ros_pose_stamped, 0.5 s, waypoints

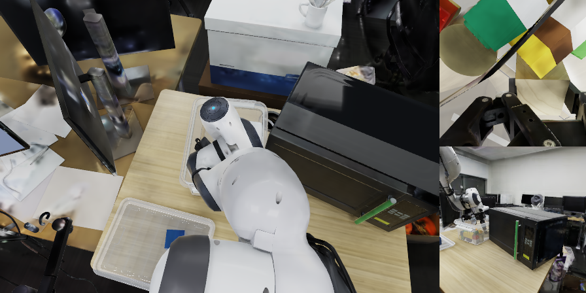R 676 56 51, 21 -22 -95, 59 81 -5, 52. Camera 244 18 889, 46 13 -88, 27 -96 0
pose: {position: {x: 0.6758, y: 0.0564, z: 0.0514}, orientation: {x: 0.301, y: 0.941, z: -0.071, w: 0.135}}
gripper: {position: 0.0519}

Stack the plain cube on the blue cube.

pose: {position: {x: 0.6749, y: 0.0671, z: 0.1512}, orientation: {x: 0.287, y: 0.946, z: -0.073, w: 0.128}}
gripper: {position: 0.0121}
